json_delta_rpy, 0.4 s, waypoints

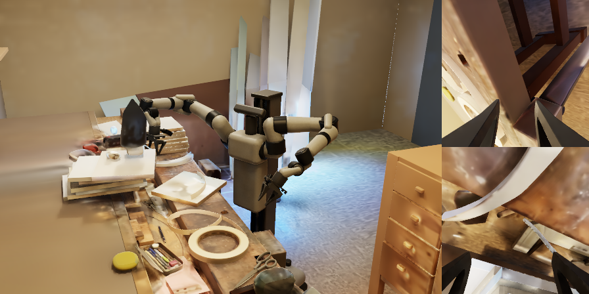R 371 -354 153, 16 1 -99, -1 100 0, 76. L 347 320 97, 59 -27 -76, -50 62 -60, 34. Base. Camera 1642 1255 913, -70 -63 -34, -67 74 0

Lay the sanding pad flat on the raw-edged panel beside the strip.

{"right": {"position": {"x": 10.5, "y": -38.8, "z": 4.6}, "grip": 0.86}, "left": {"position": {"x": 3.0, "y": 0.4, "z": 9.0}}, "base": {"forward": -0.1, "left": 0.0, "turn_left": 0.0}}
